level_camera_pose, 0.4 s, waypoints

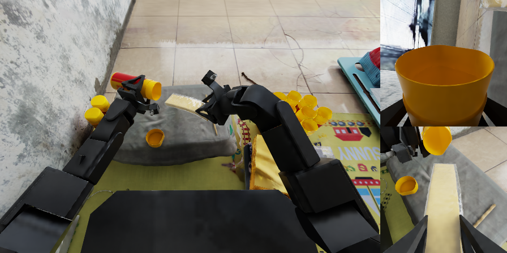R 38 431 315, -67 64 38, 50 1 86, 40. L -161 450 427, 39 2 92, 12 99 -7, 63. Base. Camera 775, 0 87 49, 100 0 0
R509608329433564538550501586040 L460613357539502592512599493063 B500500500

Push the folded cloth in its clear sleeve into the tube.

R509605329431564533544501590020 L462614356539502592512599493040
